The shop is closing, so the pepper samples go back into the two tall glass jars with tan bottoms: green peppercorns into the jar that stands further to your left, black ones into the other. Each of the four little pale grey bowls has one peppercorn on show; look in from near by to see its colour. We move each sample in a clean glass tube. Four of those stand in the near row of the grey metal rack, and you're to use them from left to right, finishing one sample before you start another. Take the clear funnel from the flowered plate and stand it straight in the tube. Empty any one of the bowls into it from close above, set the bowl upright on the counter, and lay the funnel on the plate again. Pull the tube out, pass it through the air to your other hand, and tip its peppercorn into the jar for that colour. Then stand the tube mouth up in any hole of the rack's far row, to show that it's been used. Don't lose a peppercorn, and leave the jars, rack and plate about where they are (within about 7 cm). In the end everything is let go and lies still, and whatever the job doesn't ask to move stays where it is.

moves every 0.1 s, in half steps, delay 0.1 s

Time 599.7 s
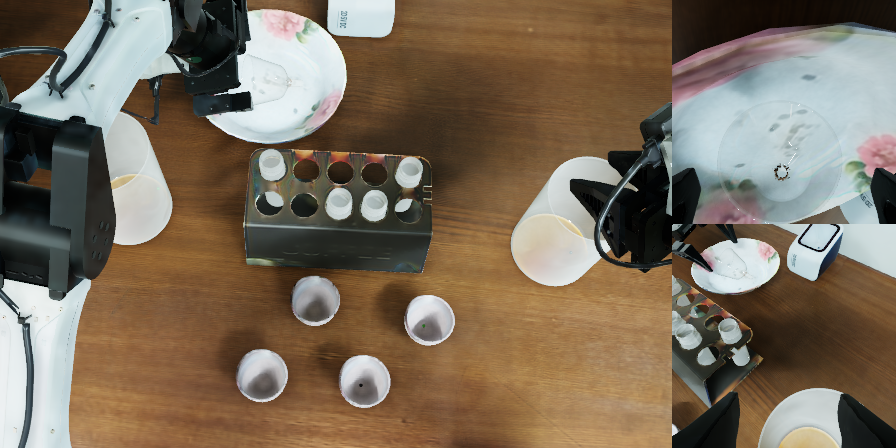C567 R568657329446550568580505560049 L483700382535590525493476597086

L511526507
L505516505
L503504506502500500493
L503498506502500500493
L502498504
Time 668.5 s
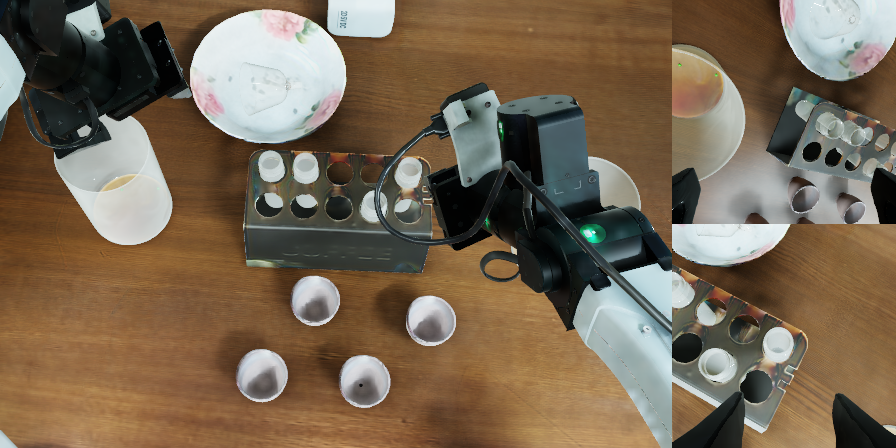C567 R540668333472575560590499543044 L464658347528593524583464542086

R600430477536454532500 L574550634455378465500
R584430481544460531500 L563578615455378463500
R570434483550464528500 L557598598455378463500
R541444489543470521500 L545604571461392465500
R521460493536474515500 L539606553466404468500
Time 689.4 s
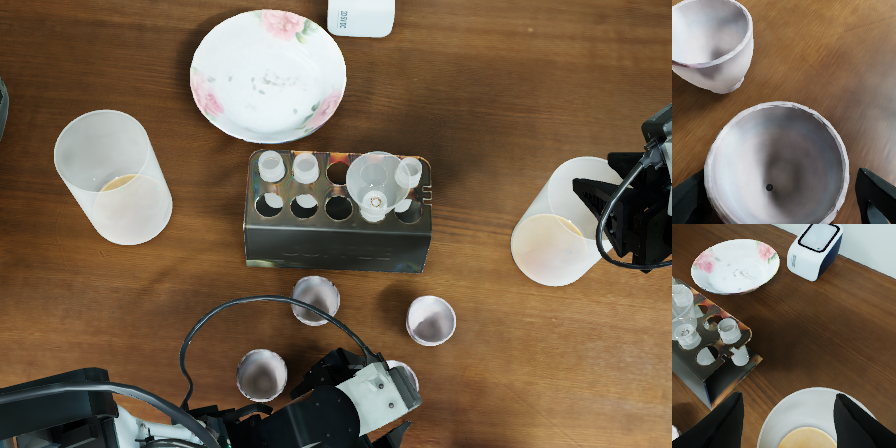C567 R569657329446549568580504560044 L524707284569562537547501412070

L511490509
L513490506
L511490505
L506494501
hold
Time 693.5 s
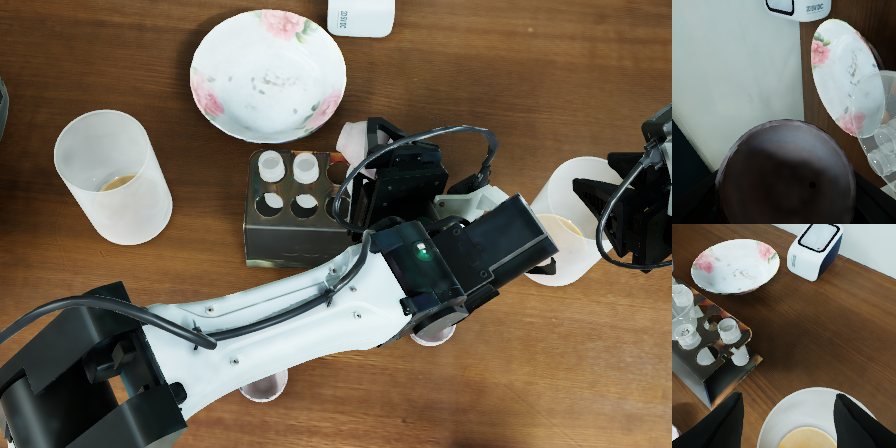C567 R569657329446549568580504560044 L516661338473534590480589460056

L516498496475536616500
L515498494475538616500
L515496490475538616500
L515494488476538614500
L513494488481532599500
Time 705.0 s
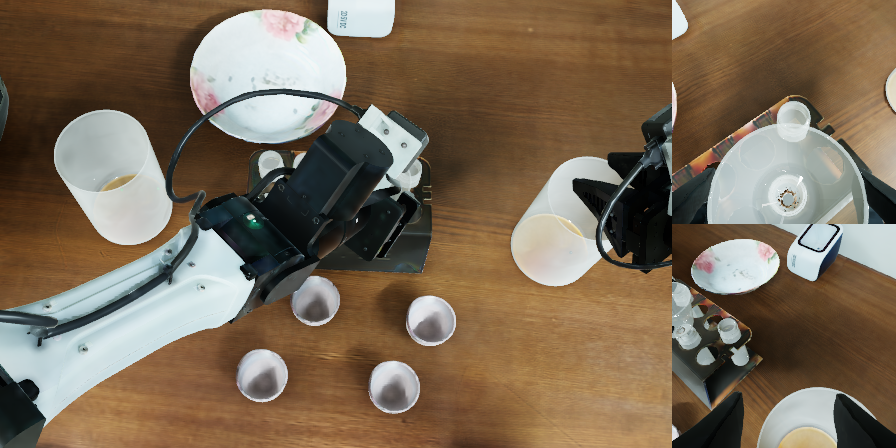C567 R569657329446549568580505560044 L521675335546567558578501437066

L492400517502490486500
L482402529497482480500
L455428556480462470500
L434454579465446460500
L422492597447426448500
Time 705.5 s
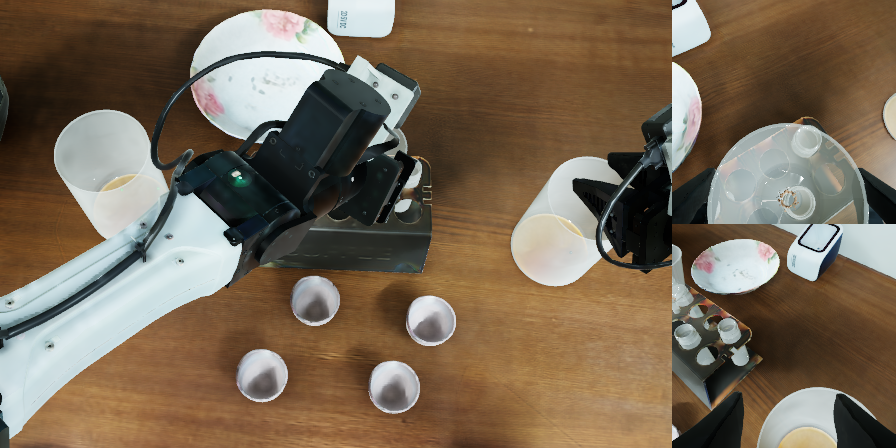C567 R569657329446549568580505560044 L517663341544568559584492447066

L418534601430416442500
L422570595419410438500
L427574592419406434500
L436574585423402431500
L442574582423400433500
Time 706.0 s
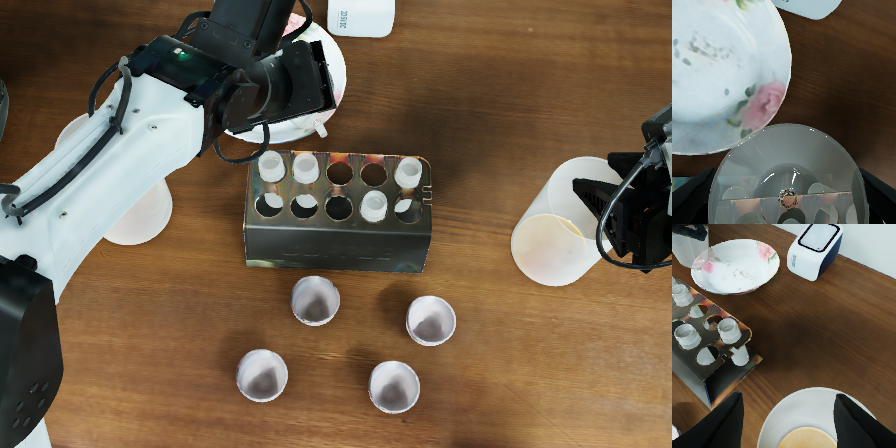C567 R569657329446549568580505560044 L498675362535581548588454513066

L447580575423402435500
L453584575424404439500
L464578565431414446500
L473572558440422453500
L488556544455442465500
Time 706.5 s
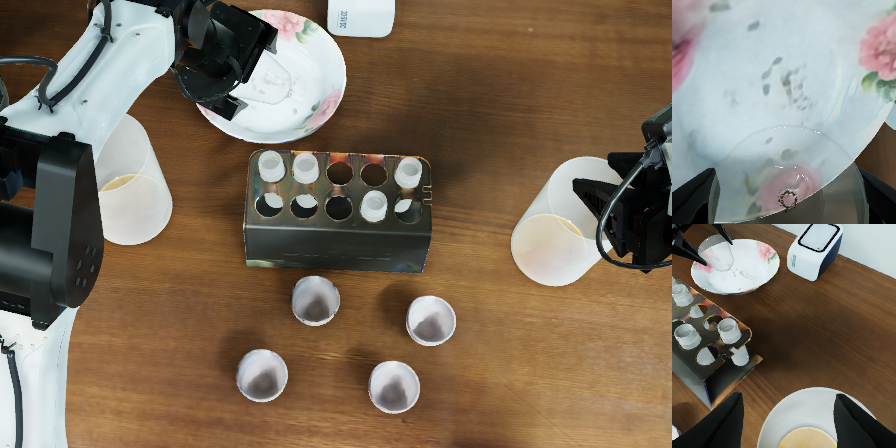C567 R569657329446549568580505560044 L485695379539588529542455579066

L496546535466458474500
L503532522480474482500
L504524516489484489500
L499512508493490493500
L497502508498494496500
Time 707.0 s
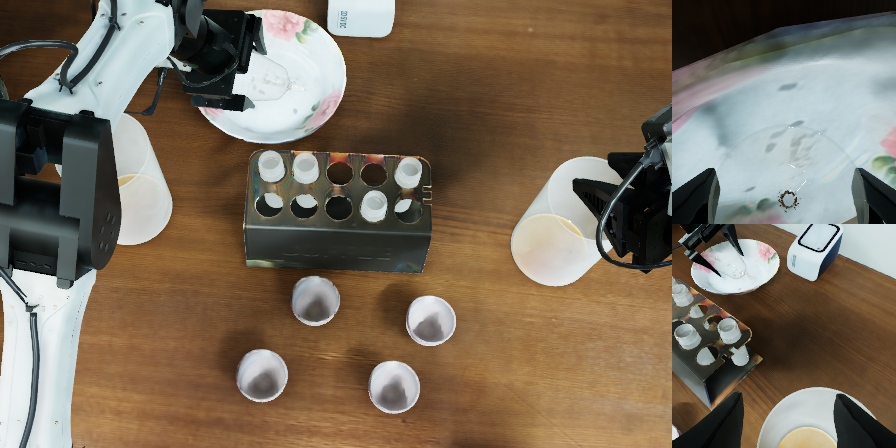C567 R569657329446549568580505560044 L485705384543587523518467593066

L497498506
L497498506
L497500504
L497500504
L497500504
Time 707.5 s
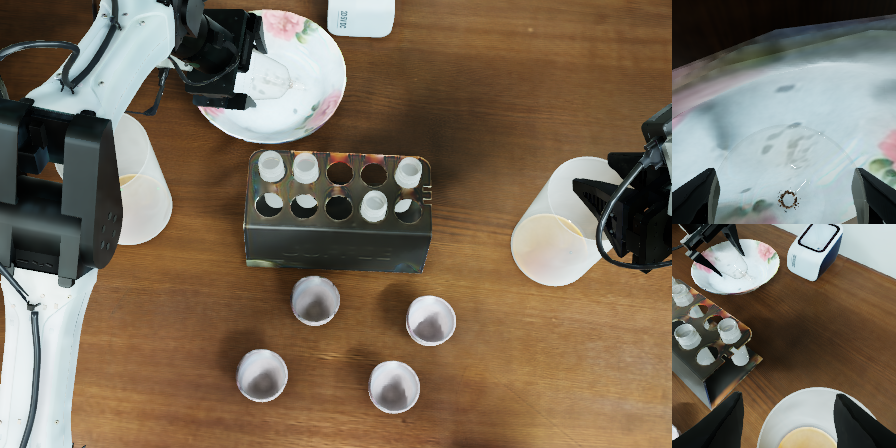C567 R569657329446549568580505560044 L485704385544587523516467593066

L496502502
hold
hold
hold
hold
L500502498498500500514
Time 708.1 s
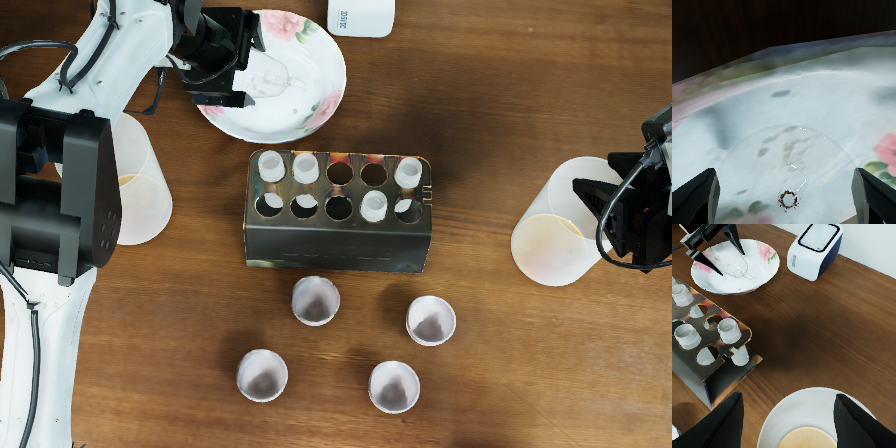C567 R569657329446549568580505560044 L484704385544587523515467593066

L500500500498500500513
L500500500498500500508
hold
hold
hold
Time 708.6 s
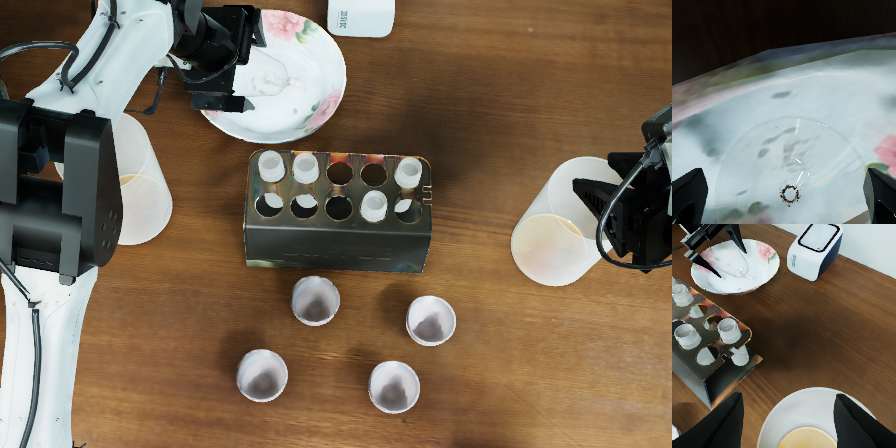C567 R569657329446549568580505560044 L485705385544587523515468593079

L499496492
L498494488498502500500
L499472478502506502500
L502448469506512503500
L510414452525532505496
L519374447545550506500
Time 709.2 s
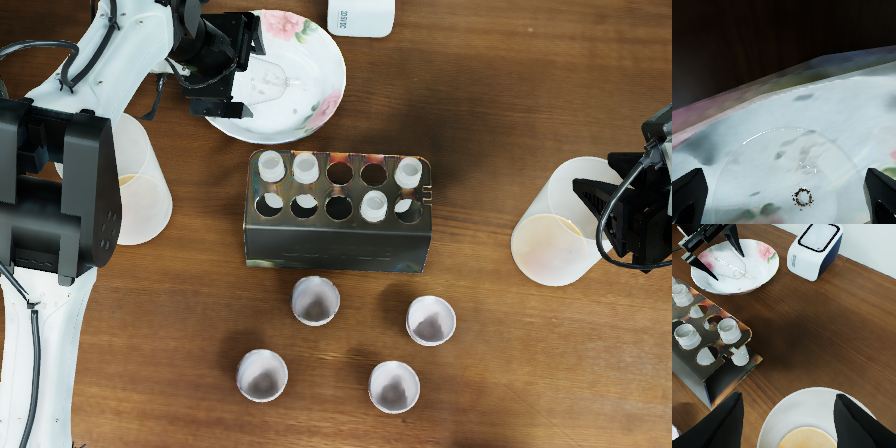C567 R569657329446549568580505560044 L484705382544588520517470594078

L534352433570574509492
L544352418584592513494
L559378392591604520492
L565402379596610524494
L566428372598608528492
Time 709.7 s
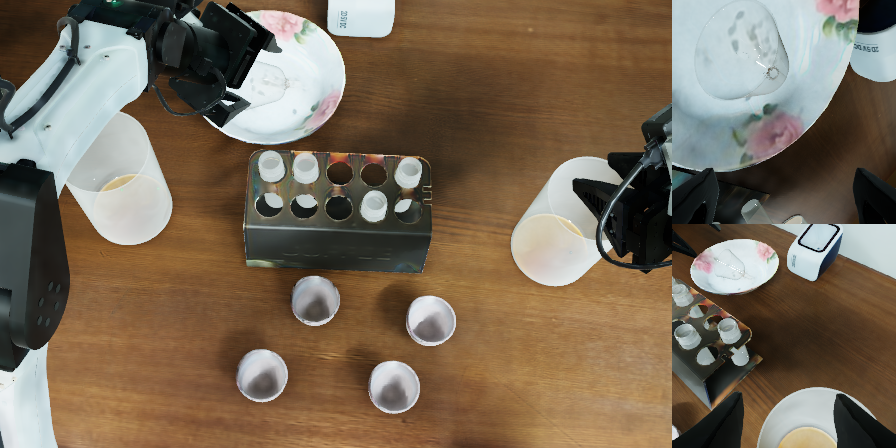C567 R569657329446549568580505560044 L489682370552577537554437556067

L564442371601608529494
L562460373605604531493
L563472377609600532495
L562490383609594532493
L560506389609590532494
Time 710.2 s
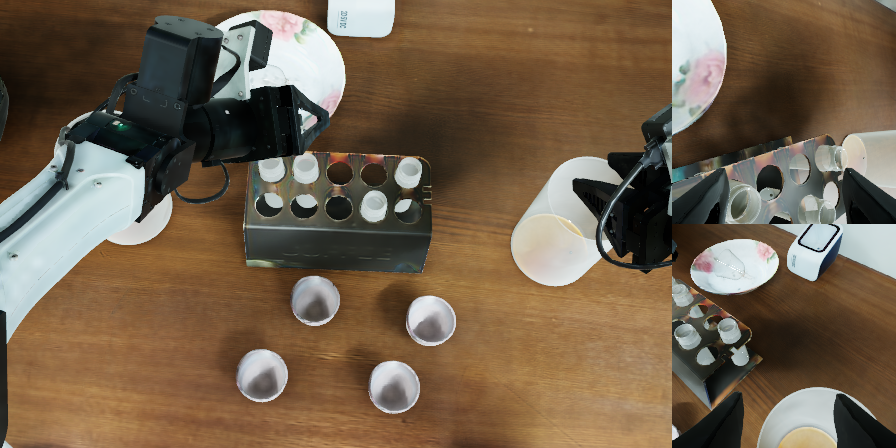C567 R569657329446549568580505560044 L502673349568558544572438469055

L552520405605580529493
L548532417600572525495
L538532435579556522500
L529534446563544518500
L519536459538530513500
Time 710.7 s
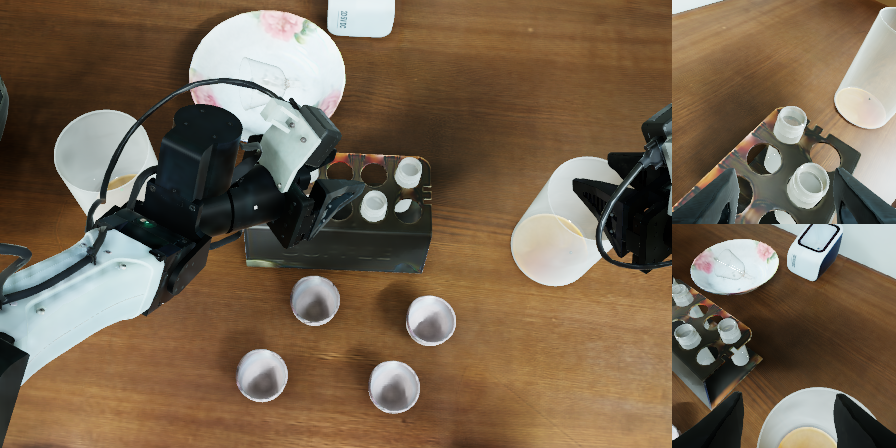C567 R569657329446549568580505560044 L513675336581540542551485415047

L510534466522520511500
L506522471511512509500
L505512475507510505500
L505512475504508503500
L503512475504506503500
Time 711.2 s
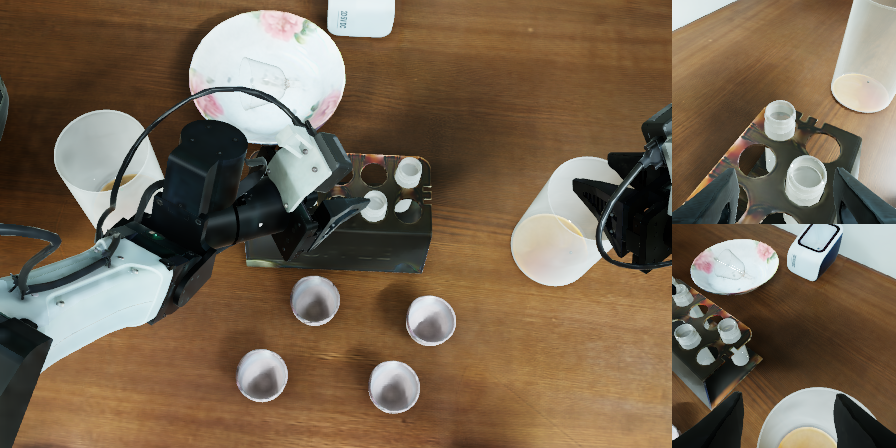C567 R569657329446549568580505560044 L514678335583539540544497410047

L503512477502506504500
L502508482
L501500490
L499498492
L501494496
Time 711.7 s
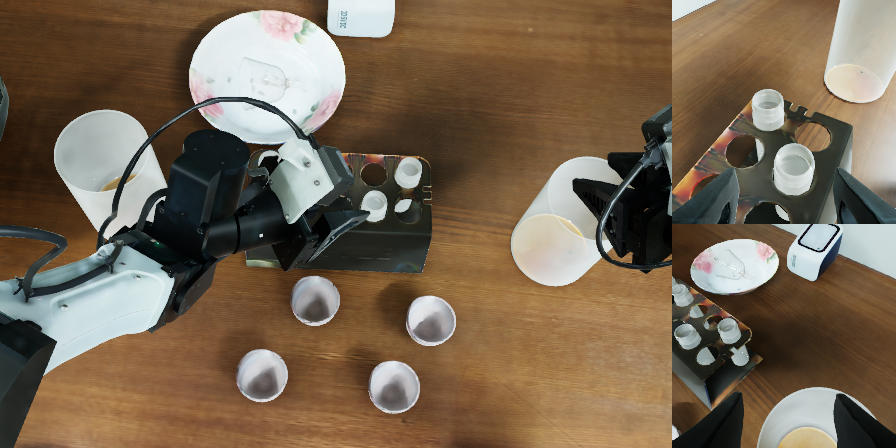C567 R569657329446549568580505560044 L514681332583541538542498409047

L502490500
L500490500
L500490500
L500492500
L500494500
hold
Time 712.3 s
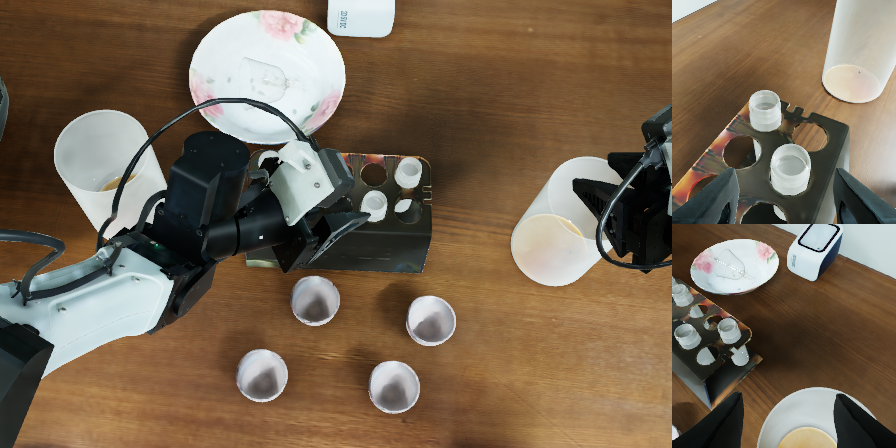C567 R569657329446549568580505560044 L514680332584540538542498409047

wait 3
L507500505502500498500
L511500509
L522512511
L526526515500498500500
L524532517
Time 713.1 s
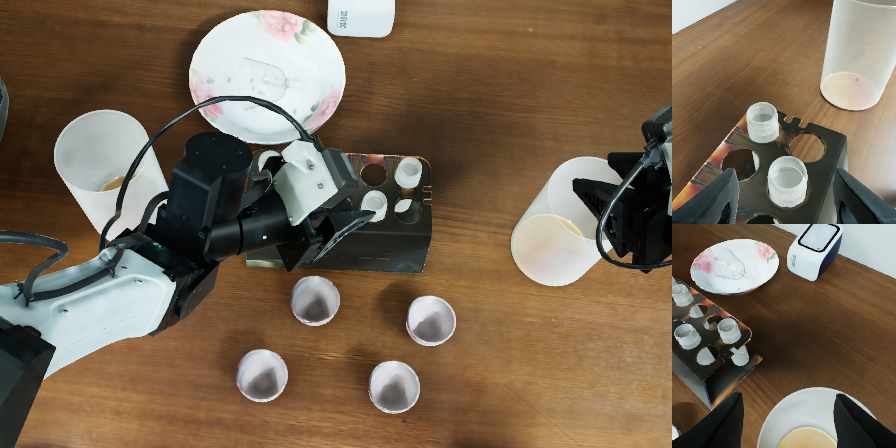C567 R569657329446549568580505560044 L516679331585537537540500408047

L519534520496494502500
L515526524498492500500
L515524524498492500500
L513524525496492502500
L511522525496492502500
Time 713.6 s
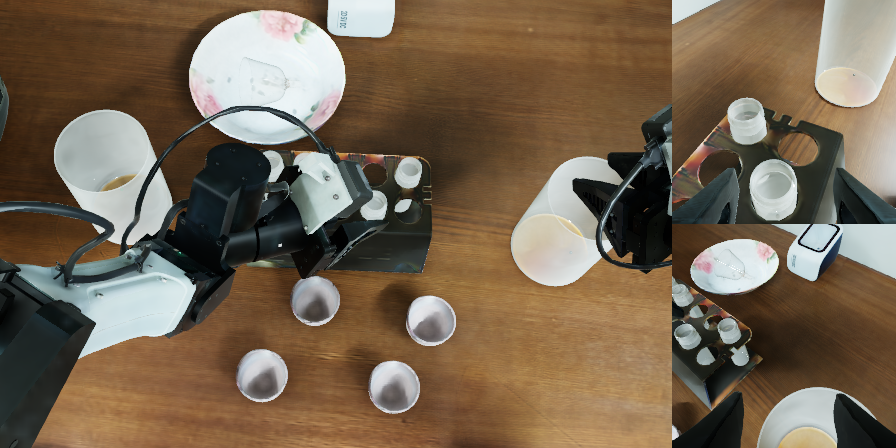C567 R569657329446549568580505560044 L520684331585538536539500408047

L511518525498492500500
L511518525498494500500
L509516523496494501491
L507512523498494500491
L507506523498494500500
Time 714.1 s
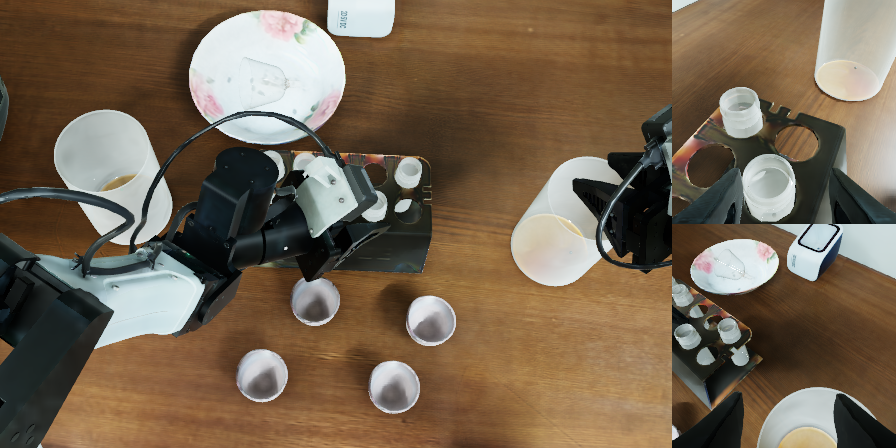C567 R569657329446549568580505560044 L521686331585539536539499408041

L507506521498494500500
L507506521498494500500
L505506520498494500500
L502506516
L502504512
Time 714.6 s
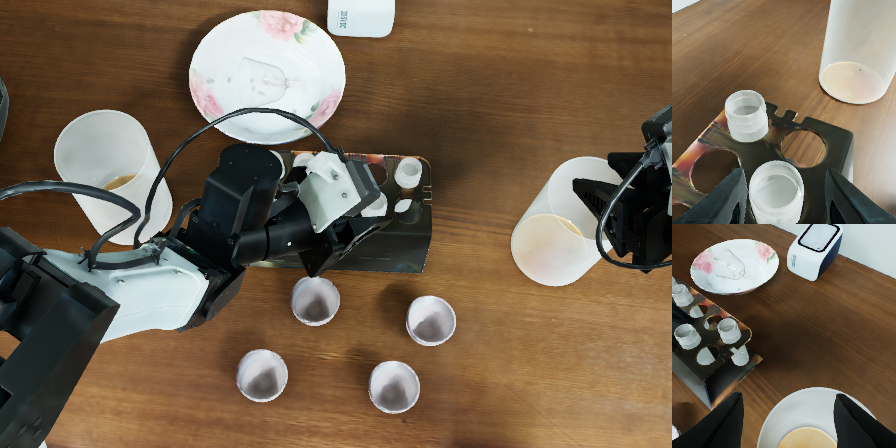C567 R569657329446549568580505560044 L521687333584539537540499408039

L501502508
hold
hold
hold
hold
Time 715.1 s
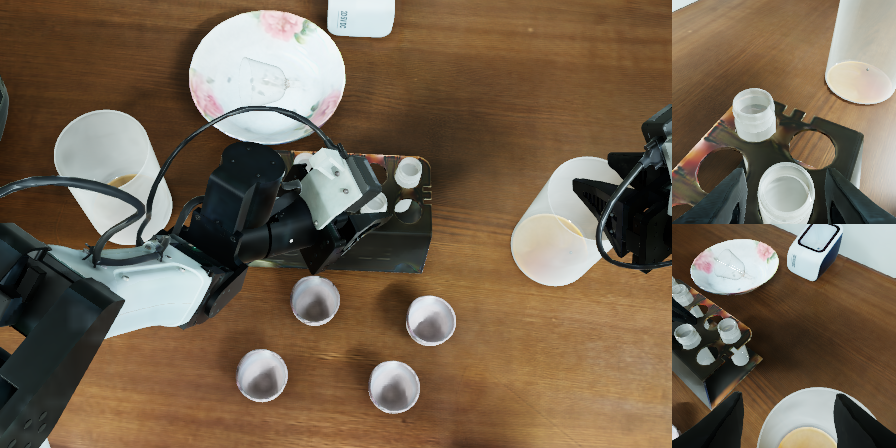C567 R569657329446549568580505560045 L521687334584539538542499409039

L500500500500500500495
L500500500500500500495
L500500500500500500492
L500500500500500500492
L500500500500500500492
L500500500500500500492
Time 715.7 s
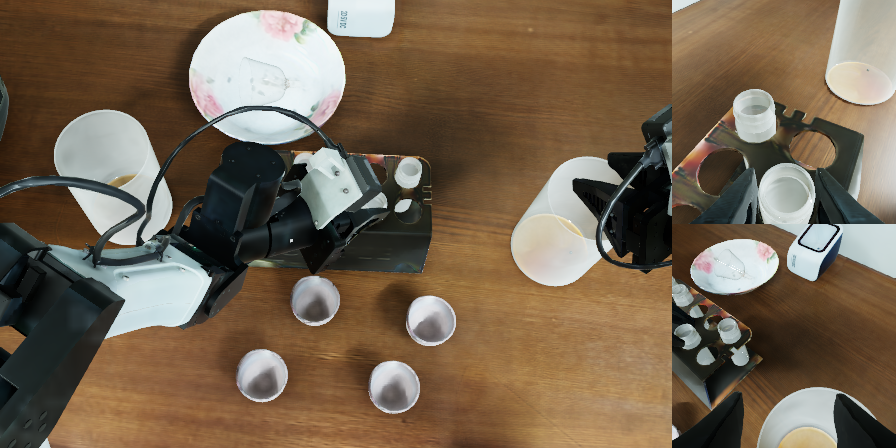C567 R569657329446549568580505560045 L521687334584539538542499409027

L500500500500500500493
L500500500500500500495
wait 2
L502488504502500500506
L505478507504500498500
L505466505
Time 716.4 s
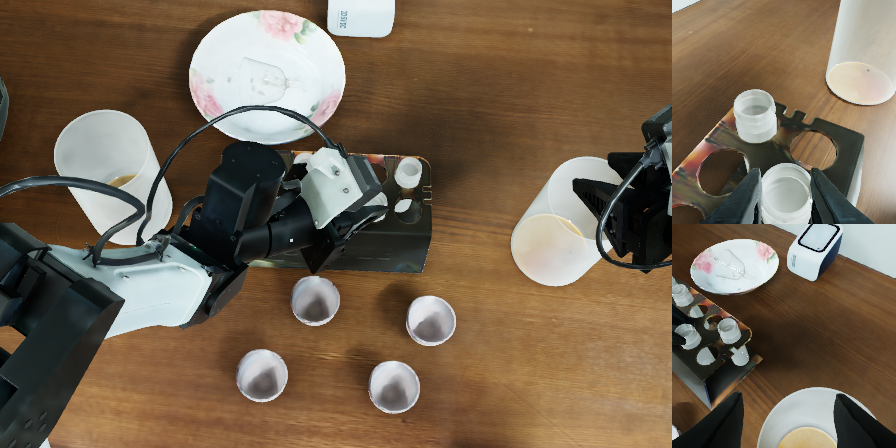C567 R569657329446549568580505560045 L521687334584540538542499409023

L505454505
L504434503
L502414502507500495500
R490500501501492496500 L502396502509500493500
R480502503501484494500 L502390502511502493500
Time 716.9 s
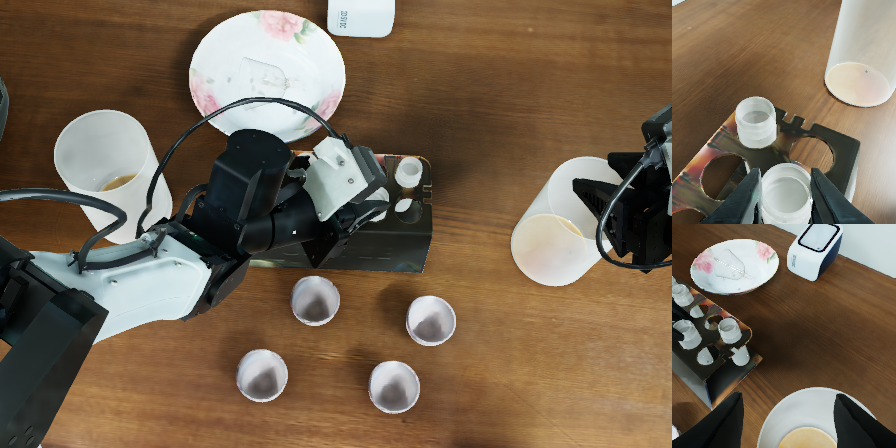C567 R569657328446549568580505560045 L522684334583543537542497409023

R449506511502458488500 L502392502509502493500
R420502520508434483500 L502392500509502493500
R387500533518404482500 L501390496511504493500
R365502536524386485500 L501386494511506493500
R362502538529384492500 L501396490511518493500
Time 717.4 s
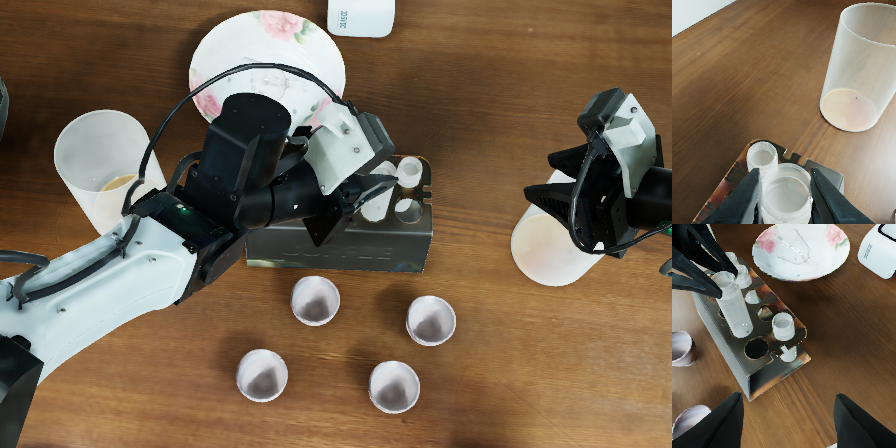C567 R554661329427556539553511584045 L522669335583543537542497409023

R369500533534392502500 L502406488511528493500
R400494525533416506500 L502422484511542493500
R424494520532438510500 L496434486513550492500
R457492514525464509500 L495448491511548493500
R475490511517480506500 L497470490509544493500
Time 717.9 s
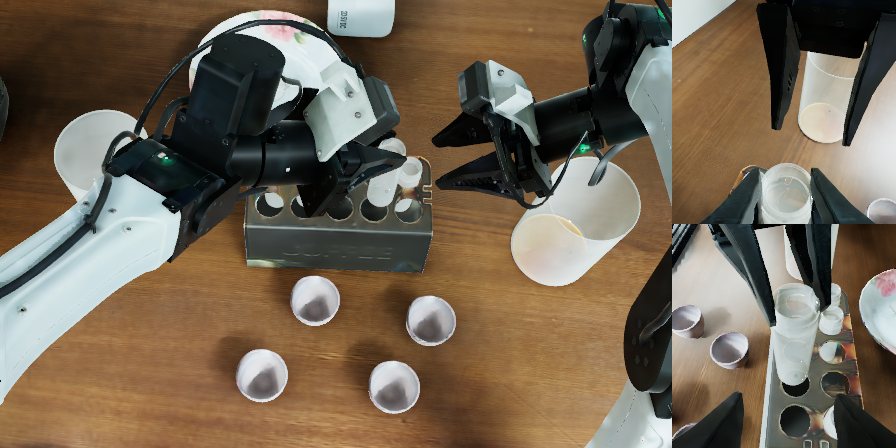C567 R532663333416553494497506600045 L523657334588542523527496404023

R487490508511490505500 L499482490507532493500
R491492507508494503500 L497480492507522493500
R490496503504494503500 L497480492505516493500
R490496503504496503500 L495480495505512495500
R492496503 L494486497503508496500
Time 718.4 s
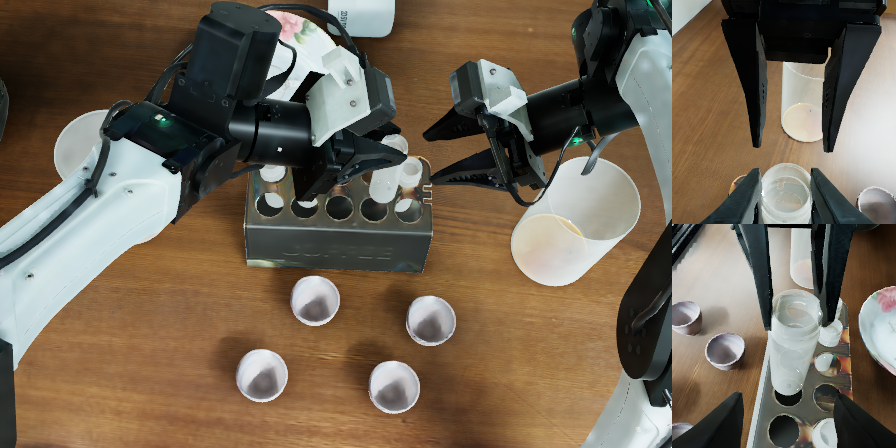C567 R531662334415553492492501600045 L523656334590541511513496401023

R494498503 L494488497503506496500
R497498504 L494488499503506496500
L494490499503504496500
L498490498
L500494498
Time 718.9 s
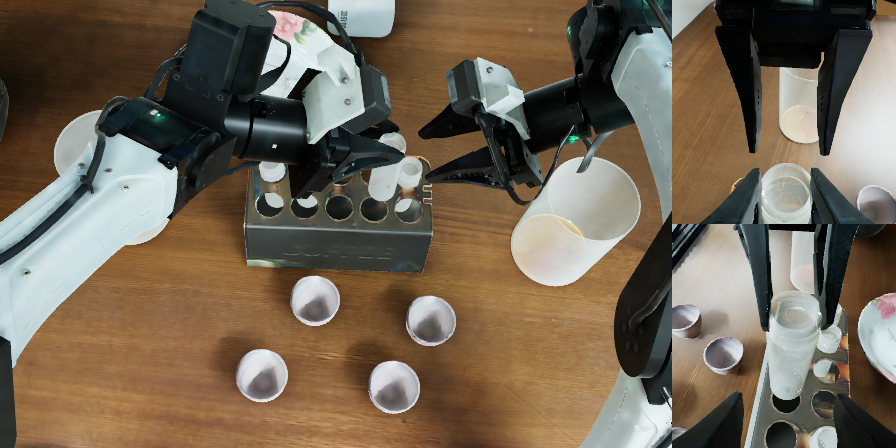C567 R530661334415552492491500600045 L523655334591540509511497401023

L500494498
L500496498
hold
hold
hold
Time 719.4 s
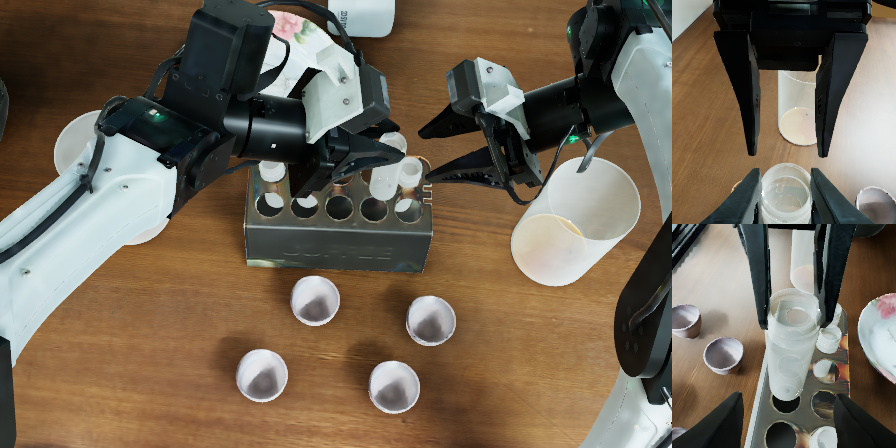C567 R530661334415552492491500600045 L523655334592539508510498401023

hold
R496506497494500501500
R489512493492502501500
R477512493492502501500
R472510489490502501500
R471508482486502500500
R482504484488504500500
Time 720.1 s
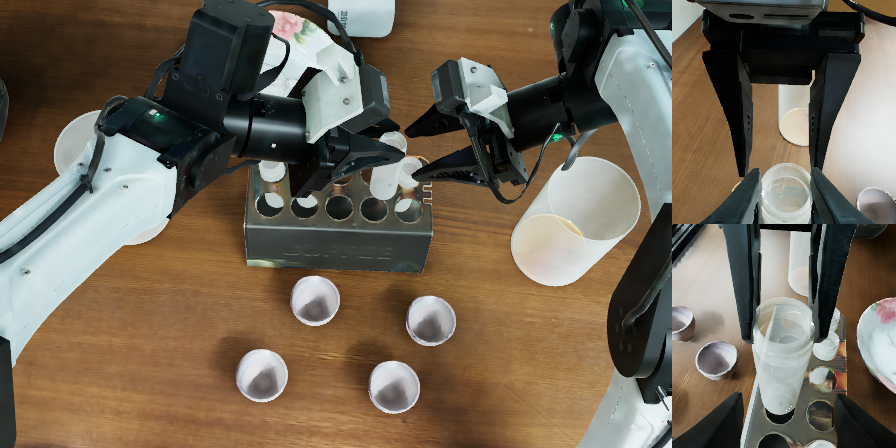C567 R526663335415551491490500599045 L523654334592539508510498401023

R486500484490504499500
R488496485492504501500
R486492484
R484490484496502501500
R490490483 L498506500
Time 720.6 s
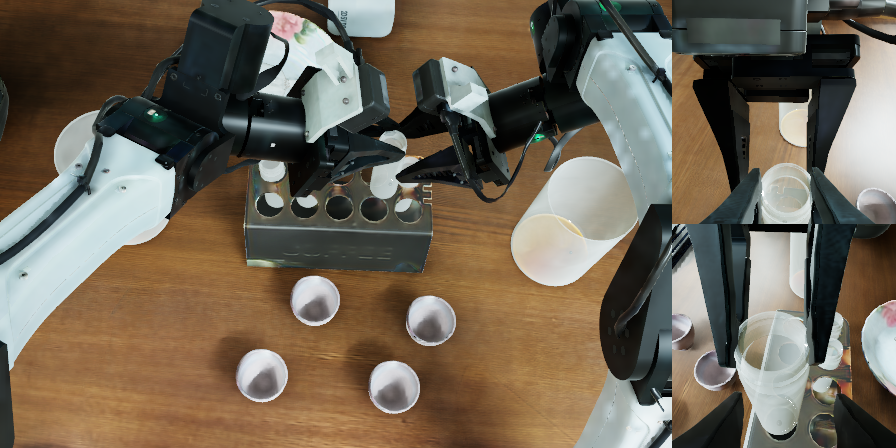C567 R523664336415551490490502599045 L523654334592539509510498401023

R492486485500502500500 L498504500
R494484487
R496484484502500500495
R498484484500500500495
R500484486
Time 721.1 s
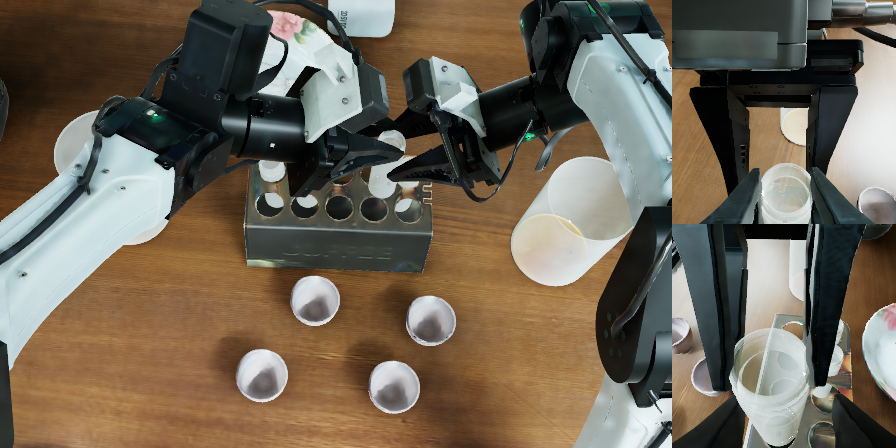C567 R521664336415551490490502599042 L522654334591539510511499401023

R502484488 L501502496
R502484488 L501502496
R502486488 L501502496
R503492490
R501502494
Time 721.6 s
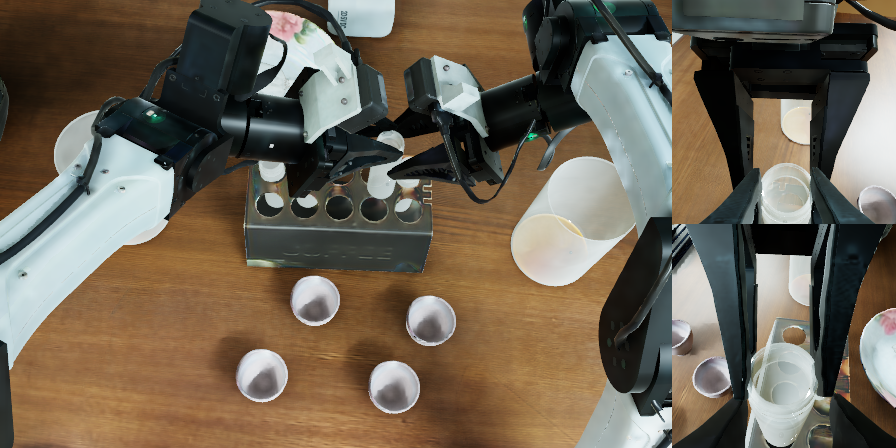C567 R521662335415552491490500599040 L522654334591539510511498401023

R501506496
R502504498
hold
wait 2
R500500502500502500495
R500500502500502500495
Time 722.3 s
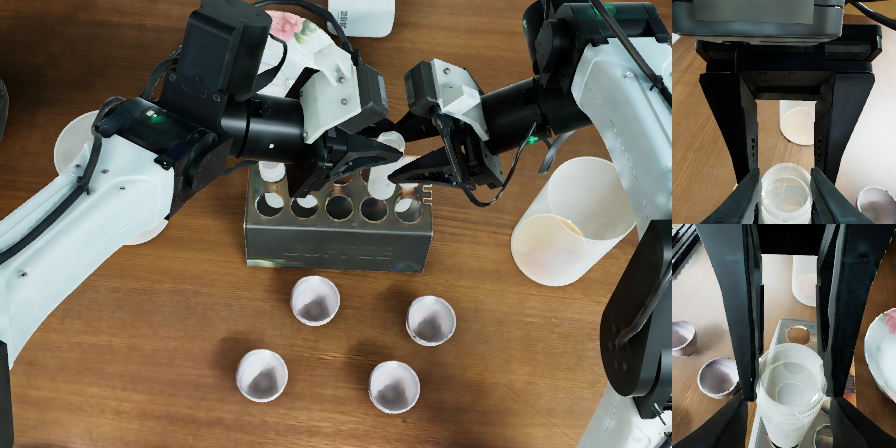C567 R521662334415551491490502599039 L522654334592539509511498401023

R500500500500500500492
R500498502502500500492
R501498504504500501492
R500498502504500501492
R500498500502500500495
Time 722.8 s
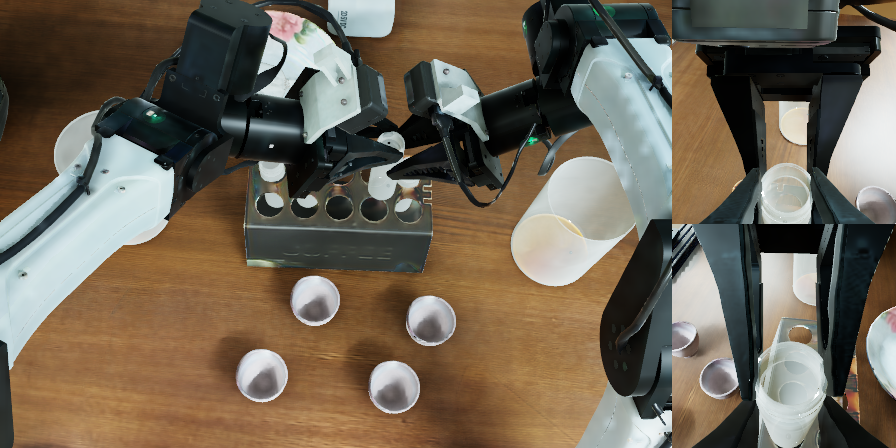C567 R521663334415551490491503600029 L522654334592539509510498401023

R500498500502500500495
R500498502502500500506
hold
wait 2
L500500502500500500524
L500500502500500500524
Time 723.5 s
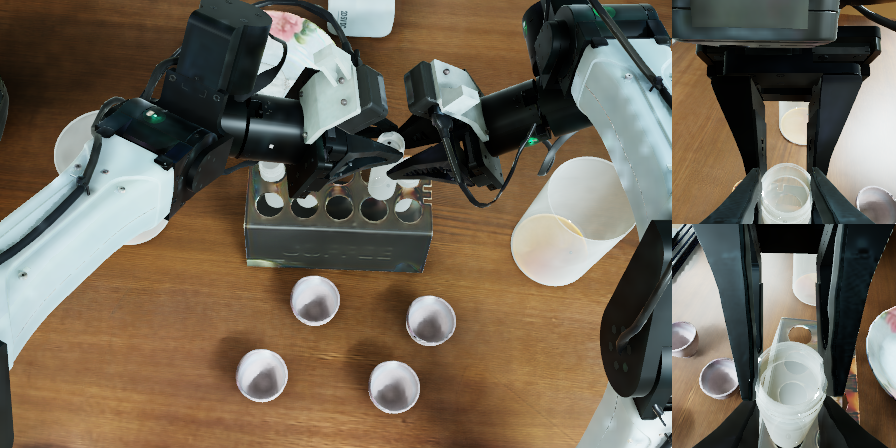C567 R521662334415551491491502600029 L522654334592539509510498401028

L500500502500500500513
hold
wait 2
R508500499498502500500 L496494501
R514498500 L490486499502502500500
R532494500486516504500 L465476496502500502500
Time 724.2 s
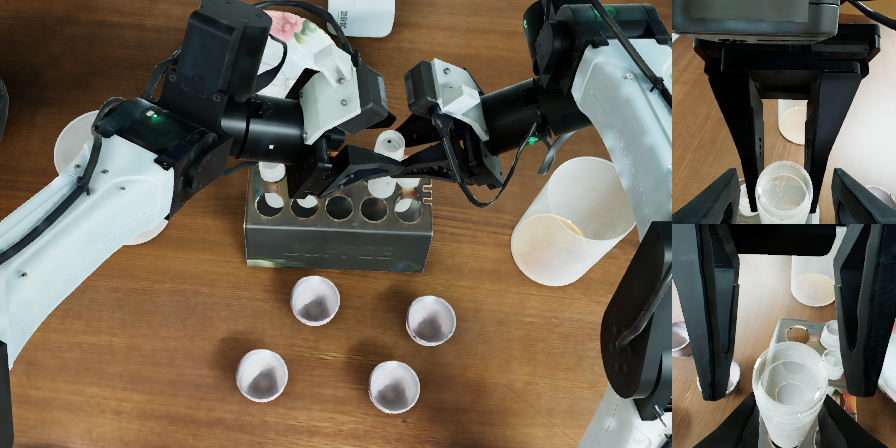C567 R521662334415551491491502600029 L522655333591540508510497401046

R553490501479530507500 L443460495506496501500
R576480494460556517500 L413450485512490502509
R585470487445576525500 L393454471513486504509
R594462478431590541500 L375478450507480509511
R595458472420596553500 L365500441504474514507
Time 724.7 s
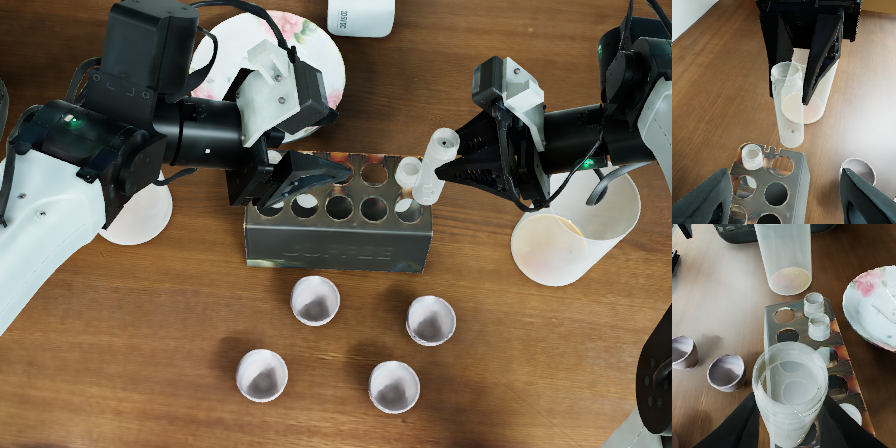C567 R535660333412546511521518596029 L506648329589543515519496402056

R597464467416594569500 L362516431502468516509
R598470465416592581500 L362522431502464518507
R596486465417582591500 L360530431501456520510
R592498464418572599500 L360536433501450522507
R569512473413556604500 L360538433497438523509
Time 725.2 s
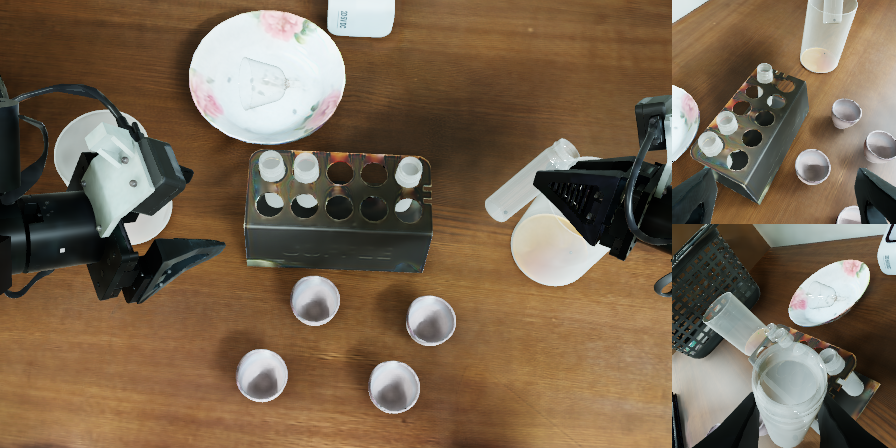C567 R558655327420525554555564553029 L476648312578551536545495411071

R552522481407544607500 L360538433495430521507
R527518490393532611500 L367536439492422519509
R516516496382526616500 L374536444490420517506
R511510505378522619500 L402530458490434515506
R513510510374522619500 L423526470489448511500
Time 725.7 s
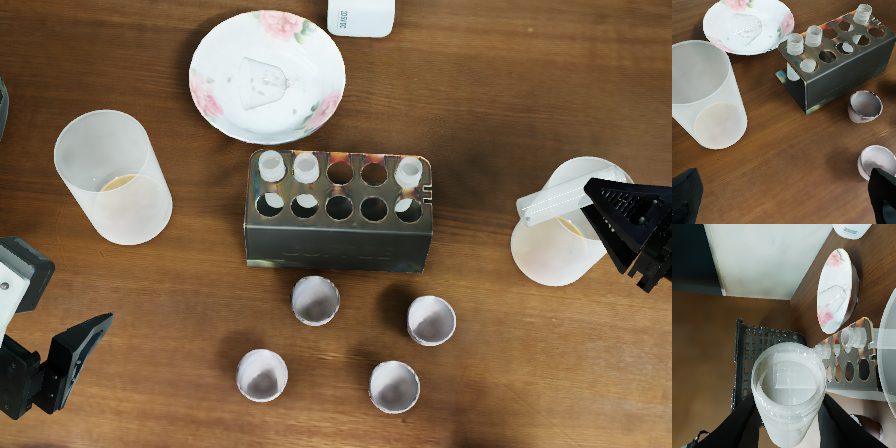C567 R567658325426514566511599491029 L449652296543560568586497448084

R518510514371522622500 L453520482491470509500
R525504519371522622500 L471514492495484507500
R529494524378522615500 L483510496497494504500
R532488528387522607500 L490510497494498503500
R527488525409518588500 L494508499
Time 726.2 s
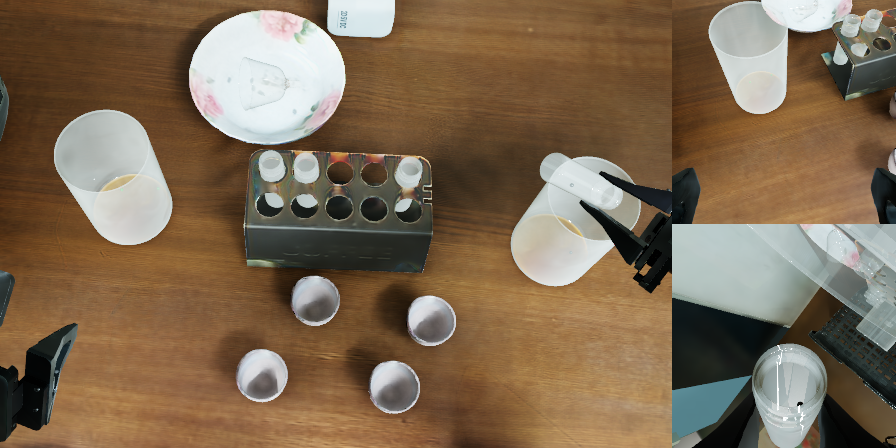C567 R570659327427514567447550431029 L442654293527563573594499466087

R525492521427514572500 L494508499
R520496516454508548500 L494508499
R516496512474504530500 L494506501
R511496511488502516500 L494506501
R511496511495502509500 L496504501
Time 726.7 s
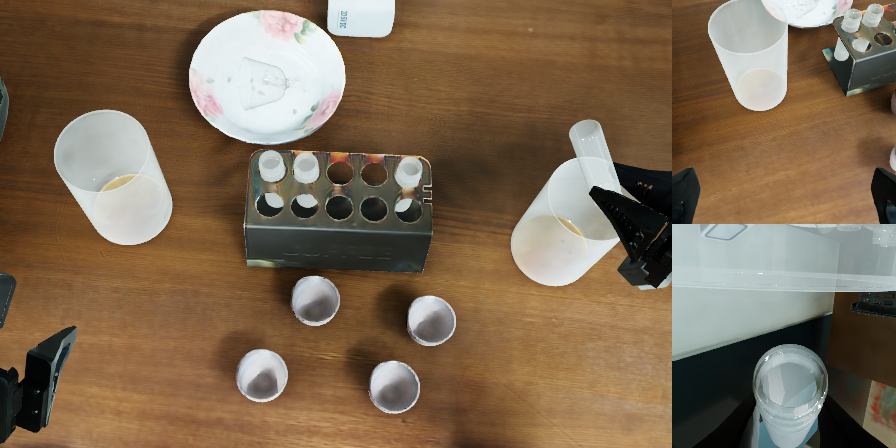C567 R572658329427514567432502426029 L442655292527564572594500465087

R513496510
R509498509
R509498507
R507498505
R504498503
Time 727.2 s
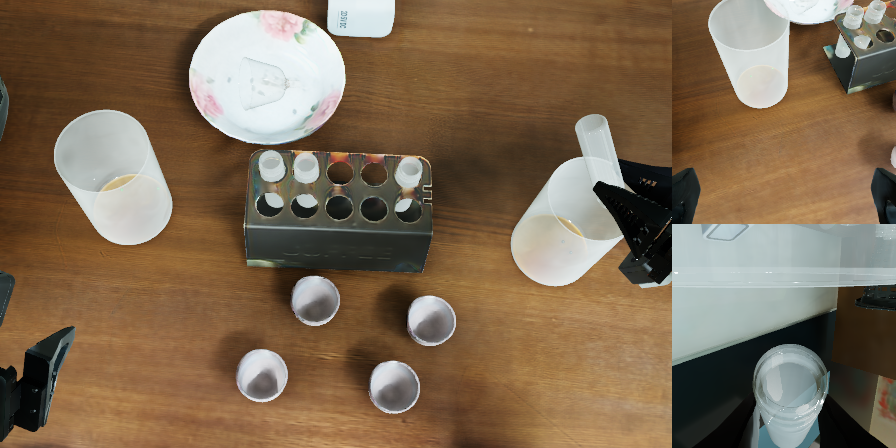C567 R573658330427513567432499427029 L441655292527564572594499465087

hold
hold
hold
R500502500501500490500
R502502500502502482500
R500498498506502455500
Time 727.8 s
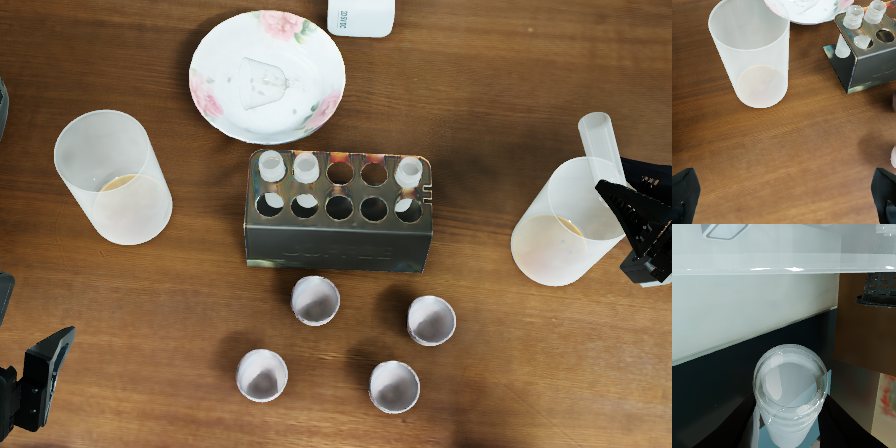C567 R574658330427513567432498427029 L441655292527564572594499465087

R497496494508502434500
R485486490514492405500
R472482487517482385500
R456486486522468372500
R452492484525458366500
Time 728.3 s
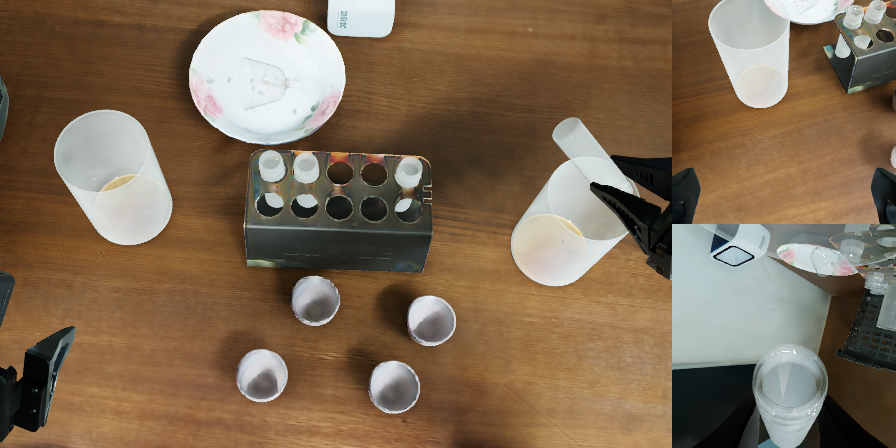C567 R569653328434539565441527424029 L441655292527564572594499465087

R444500485527446365500
R442506487529438367500
R438510490536432370500
R440510492540430376500
R441510496547428379500
